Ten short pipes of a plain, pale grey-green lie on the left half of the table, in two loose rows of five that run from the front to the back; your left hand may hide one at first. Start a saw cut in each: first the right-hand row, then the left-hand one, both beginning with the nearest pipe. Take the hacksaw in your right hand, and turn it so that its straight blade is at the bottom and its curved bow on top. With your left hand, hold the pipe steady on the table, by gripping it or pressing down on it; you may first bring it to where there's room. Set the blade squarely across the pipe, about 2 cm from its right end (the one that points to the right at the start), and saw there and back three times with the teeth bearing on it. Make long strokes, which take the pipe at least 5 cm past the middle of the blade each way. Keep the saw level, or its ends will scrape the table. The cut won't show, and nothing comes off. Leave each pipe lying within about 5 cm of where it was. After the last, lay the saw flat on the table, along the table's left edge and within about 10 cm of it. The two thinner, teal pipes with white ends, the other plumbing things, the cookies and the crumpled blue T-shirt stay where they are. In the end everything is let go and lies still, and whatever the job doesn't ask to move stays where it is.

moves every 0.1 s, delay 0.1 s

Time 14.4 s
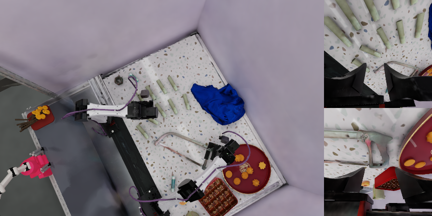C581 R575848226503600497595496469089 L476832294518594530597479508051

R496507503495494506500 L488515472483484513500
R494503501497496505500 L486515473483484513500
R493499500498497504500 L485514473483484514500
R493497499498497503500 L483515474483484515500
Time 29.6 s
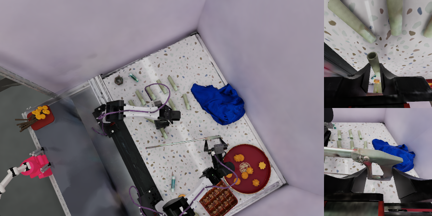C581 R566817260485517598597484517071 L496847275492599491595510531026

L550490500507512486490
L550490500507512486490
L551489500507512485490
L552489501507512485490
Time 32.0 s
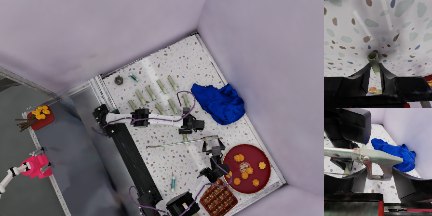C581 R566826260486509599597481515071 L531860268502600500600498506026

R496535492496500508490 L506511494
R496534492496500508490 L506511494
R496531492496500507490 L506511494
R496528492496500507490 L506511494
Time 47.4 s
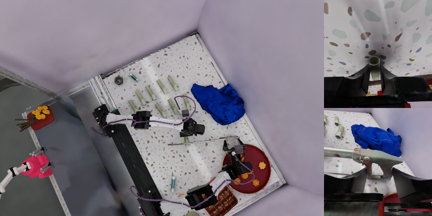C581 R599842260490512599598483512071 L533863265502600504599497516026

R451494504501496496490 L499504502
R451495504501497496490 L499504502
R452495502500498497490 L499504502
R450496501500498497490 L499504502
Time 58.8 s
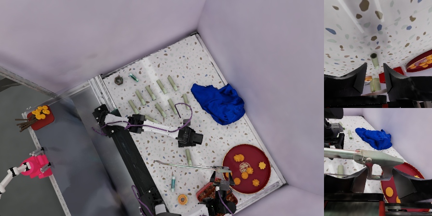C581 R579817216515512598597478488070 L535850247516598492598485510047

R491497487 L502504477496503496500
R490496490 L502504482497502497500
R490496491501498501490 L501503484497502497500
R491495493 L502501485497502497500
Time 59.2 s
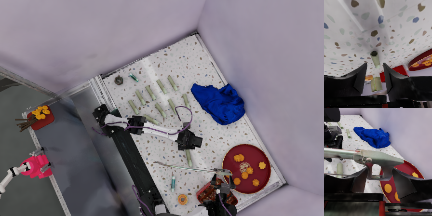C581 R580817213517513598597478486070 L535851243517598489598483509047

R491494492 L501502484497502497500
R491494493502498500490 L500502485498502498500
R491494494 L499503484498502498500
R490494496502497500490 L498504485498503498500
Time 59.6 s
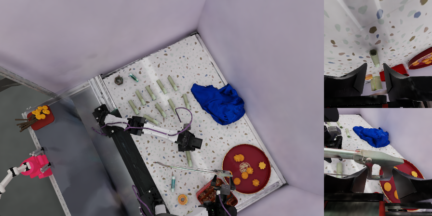C581 R580817212518513598596478485070 L535851241519598488598482508047

R490494497502497500490 L499504488498502498500
R490495497502497500490 L499504490
R490495498502497500490 L500501492
R491495498501497500490 L500500492
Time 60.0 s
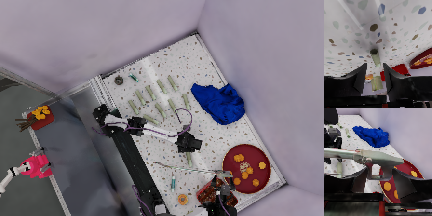C581 R580817211518512598596478485070 L535852239519597487598482508047

R493496500 L499500492
R496499500 L499500493
R498502500 L499499493
R500504499 L501498495
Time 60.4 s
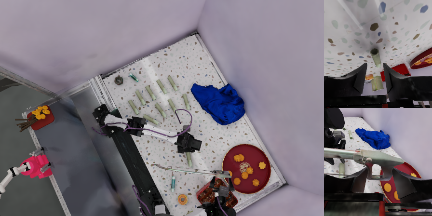C581 R578814211515511598596476488070 L535853238519597487598482507047

R501504499 L501498497
R502503499
R502502500
R502501500
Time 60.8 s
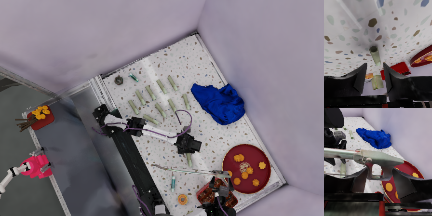C581 R577815211515511598597478488070 L535852237521597486598480507047

R503500500
R502500500
R502500500 L503506499500497501500
R502500500 L506512498500495501500
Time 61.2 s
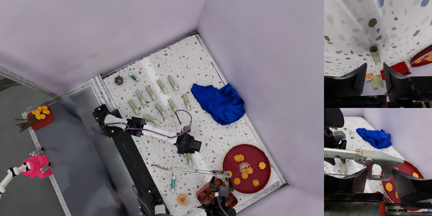C581 R577815211515511598597478488070 L535852237521597486598480507047

R502500500 L506517496500494501500
R502500500 L507521495500494501500
R502500500 L505525495500495502500
R502500500 L503528497501496503500
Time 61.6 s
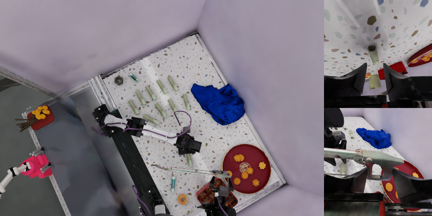C581 R577815211515511598597478488070 L537851236523596485597479512047

R502500500 L501532498502497504500
R502500500 L500534499502497505500
R502500500 L499535500502498505500
L497537500503498506500
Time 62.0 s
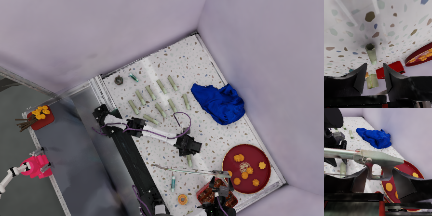C581 R577815211515511598597478488070 L538852235524596484596478515047

L497537500503499506500
L497535500503499506500
L497532501503500506500
L498529501503500505500
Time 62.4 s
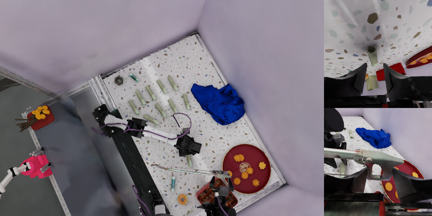C581 R578815211516512598597478487070 L537854234523596485597480516047

L498527502503500505500
L498525501502500504500
L498525501502500504500
L499522501502500504500
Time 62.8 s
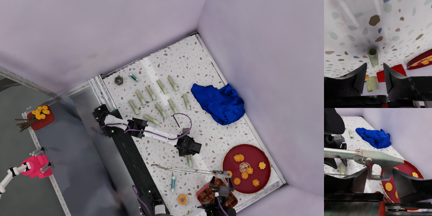C581 R578815211516512598597478487070 L537857234521597485597481516047

L500515501
L501505501
L502496500
L501496501
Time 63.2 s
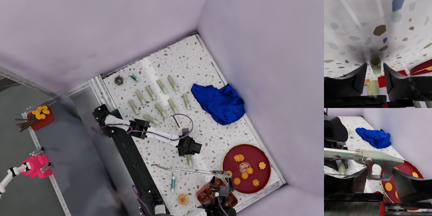C581 R578815211516512598597478487070 L536862234518597486597485516047

L501496501
L501496501
L501497500
L500497500
hold
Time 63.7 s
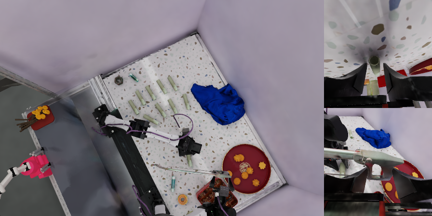C581 R578815211516512598597478487070 L537862234519597486597484516047

hold
hold
L499500500500500500460
L499500500500500500460
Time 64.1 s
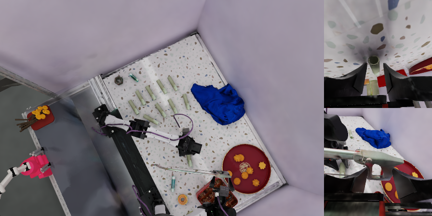C581 R578815211516512598597478487070 L537861234519597486597483516042

L499500500500500500464
L499500500500500500476
L499500500500500500476
L498500500500500500476
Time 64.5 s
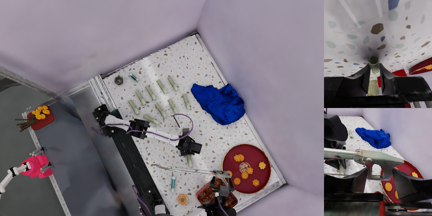C581 R578815211516512598597478487070 L537861234519597487597483516025

hold
hold
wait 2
L494493503501500502490
L489485505501500503490
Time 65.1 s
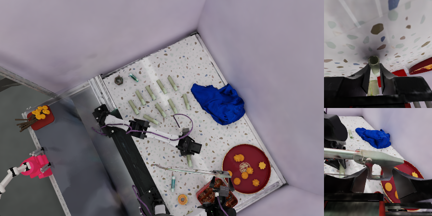C581 R578815211516512598597478487070 L537862234519597486597483516025

L487472506
L486459507
L485450510499499499490
L486445511497498497490
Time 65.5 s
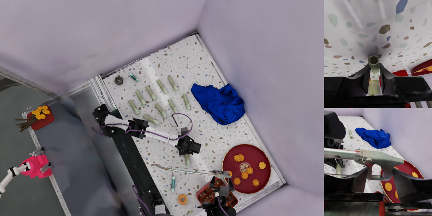C581 R578815211516512598597478487070 L533859236515598488598487516025

L481453516496496497490
L476464520495494499490
L471481523495493502490
L473490525495492502490
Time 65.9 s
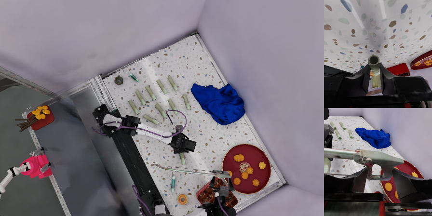C581 R578815211516512598597478487070 L523847239514598488598489517025

L475492524494491502490
L475491523494491501490
L475489521493492501490
L474489521493492500490
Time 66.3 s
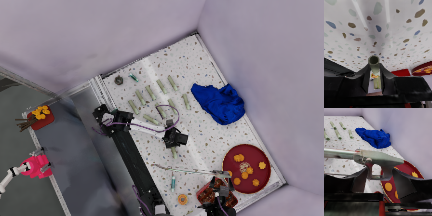C581 R578815211516512598597478487070 L511848247507599488597496524025

L473490521493492501490
L472492521494492502490
L472492520494492502490
L471493520494492503490
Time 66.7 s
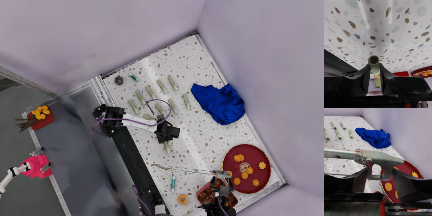C581 R578815211516512598597478487070 L499848255504599486595500530025

R500500508 L470494520494492503490
R499500517500499500490 L470495520494491503490
R497502529500497500490 L468496520494492504490
R493504539500495500490 L467496520494492504490
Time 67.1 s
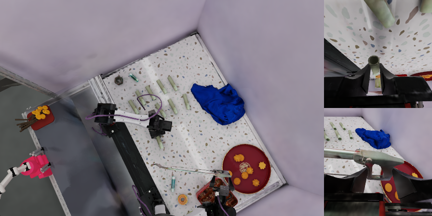C581 R578815213515511598597478488070 L487847262501599485593505536025

R492505544500495500490 L467496519494493505490
R493505543500496499490 L465497519494494506490
R494503543500496499490 L463497519494494506490
R496502542500496498490 L462498519494495506490
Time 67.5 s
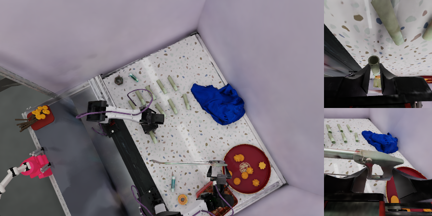C581 R573818227506512599598480497070 L477847269499598482589509544025

R496501542500496498490 L465501518494495505490
R496500542500496497490 L469504517494495504490
R496500539500497498490 L478514510495496502490
R496500536500497498490 L486520504496498501490
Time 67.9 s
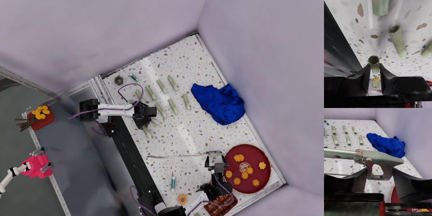C581 R569820240497513599598481505070 L466849276496598480585514551025

R500499524 L496516499496500499490
R501498520501500497490 L504514496496500497490
R502497517501500497490 L507513495496500497490
R502495517501500496490 L506513494496500498490
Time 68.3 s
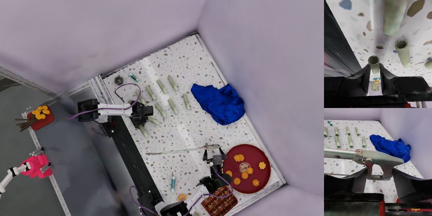C581 R567822248493514599598482510070 L462855276495598480584515552025

R500495518501499496490 L505512494496500500490
R500495515501500496490 L504511493496500500490
R501496513501500497490 L502511493496500501490
R502497511501501497490 L501510493496500502490
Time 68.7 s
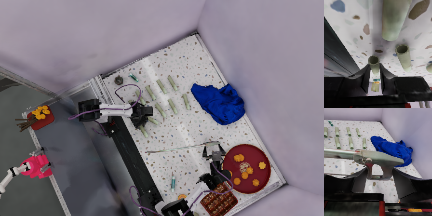C581 R566822252490514599598482512070 L462858276496598480584514552025

R503496510501501497490 L500509493496499502490
R502495510502500497490 L499508493496499503490
R502494509502500497490 L498508493496499503490
R502494508502500497490 L500505494496499503490
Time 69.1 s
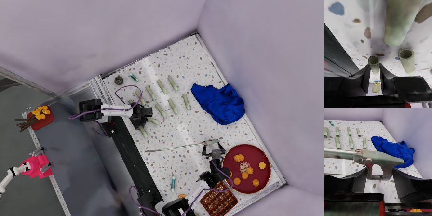C581 R566823255489514598597482513070 L461860275496598480585515551025

R502494505502501496490 L501504494496499503490
R503493504502501496490 L501502495496499502490
R503493504502501496490 L501502495496499502490
R503493504502501496490 L501502495496499502490
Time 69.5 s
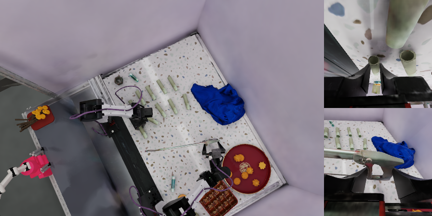C581 R565823255489514598597482514070 L461861275495598479585515551025

R503493503502501496490 L501501495496499502490
R502495502501501497490 L501501496497499502490
R502497501 L501500498
R502498500
